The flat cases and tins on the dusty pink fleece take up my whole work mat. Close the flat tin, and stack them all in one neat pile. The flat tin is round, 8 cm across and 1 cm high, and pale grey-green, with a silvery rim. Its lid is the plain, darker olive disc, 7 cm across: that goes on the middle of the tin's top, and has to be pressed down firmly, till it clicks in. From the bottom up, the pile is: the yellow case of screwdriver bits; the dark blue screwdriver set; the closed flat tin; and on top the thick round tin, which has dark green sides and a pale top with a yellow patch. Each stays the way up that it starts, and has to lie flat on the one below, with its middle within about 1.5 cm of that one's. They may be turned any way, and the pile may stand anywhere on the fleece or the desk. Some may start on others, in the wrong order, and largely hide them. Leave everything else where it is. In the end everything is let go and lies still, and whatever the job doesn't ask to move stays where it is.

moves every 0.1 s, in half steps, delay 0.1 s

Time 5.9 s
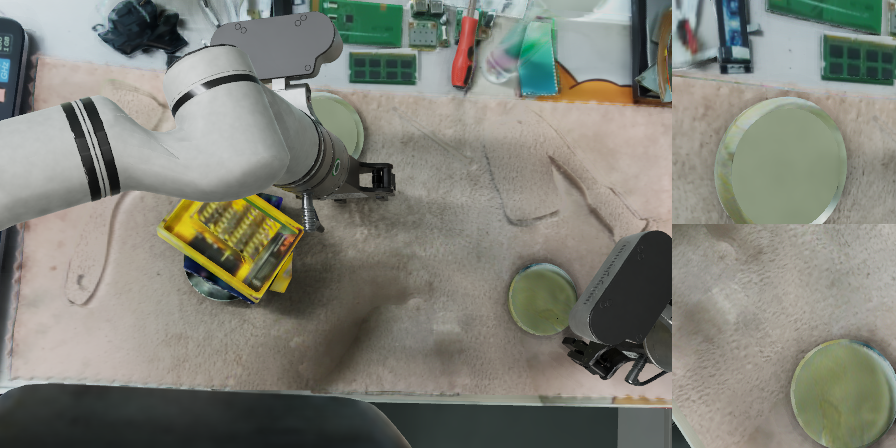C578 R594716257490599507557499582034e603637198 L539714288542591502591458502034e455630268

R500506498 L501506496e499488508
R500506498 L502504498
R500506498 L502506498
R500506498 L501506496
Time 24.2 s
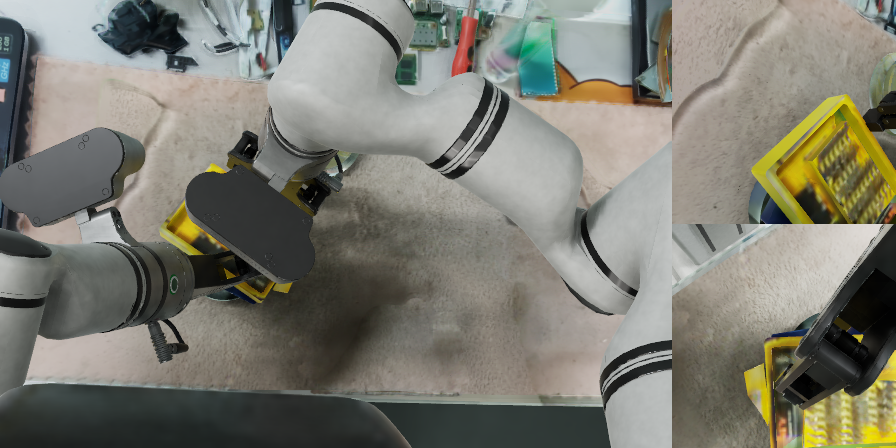C578 R516705286495600492417500555048e565629267 L510703267543589512585455529046e422626269

R540472486 L563464517e558508512
R560484483 L581472514
R568492484 L589482515
R572502483494500503500 L595492514506500497500
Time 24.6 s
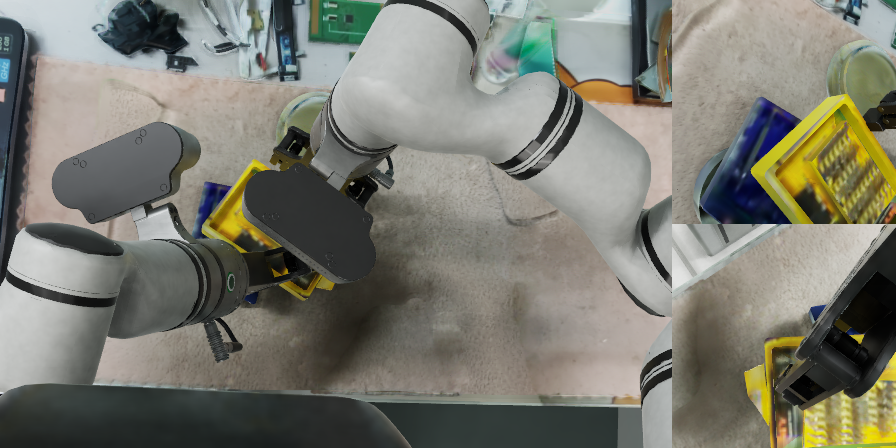C578 R527701286495600493416499555048e576627266 L522698267543590512585455529046e435627271

R572510483494500503500 L595500512506500497500
R568520482494500503500 L591510513505500495500
R566528484 L589516513505500495500
R553536486 L573524516505500495500
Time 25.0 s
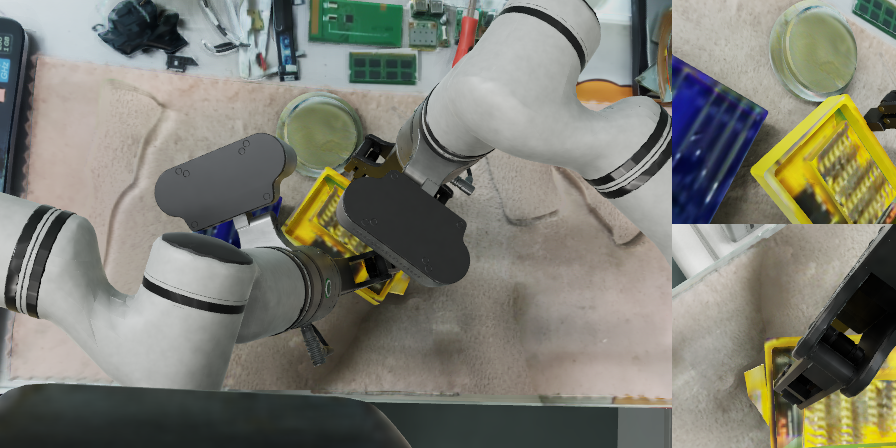C578 R541703286496600493416500555048e587627261 L536701267543590512585456529046e449628270

R542540486 L563526515505500495500
R518534485 L541522516506500497500e530488500
R504524485 L527512516506500497500e519478507
R492512487 L515500518505500495500
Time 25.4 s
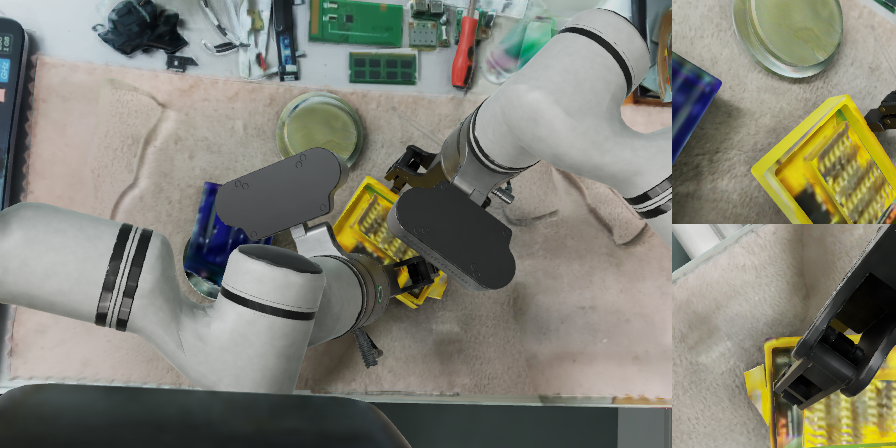C578 R552710285496600492416501555048e593629255 L547708266543590512585456529046e459629267

R488504488 L509494519505500495500
R486502488 L509490519
R486500490 L509490521
R486500490 L509490521
